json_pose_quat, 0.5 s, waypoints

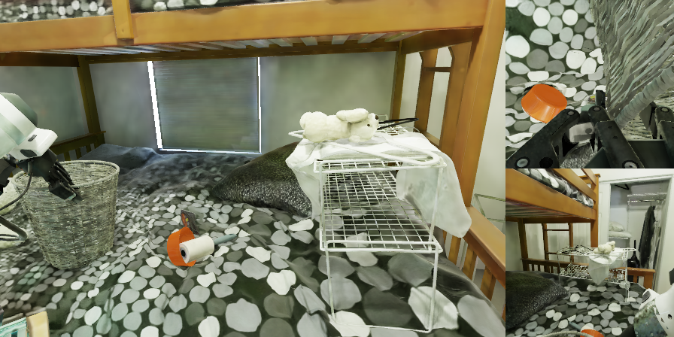R 216 442 255, 47 21 -86, 3 97 26, 37. Camera 193 -470 560, 52 80 -30, 83 -55 -4
{"arm": {"position": [0.216, 0.442, 0.255], "rotation": [0.239, 0.047, 0.962, 0.123], "gripper": 0.037}}

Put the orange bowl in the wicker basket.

{"arm": {"position": [0.223, 0.430, 0.324], "rotation": [0.240, 0.046, 0.962, 0.123], "gripper": 0.038}}
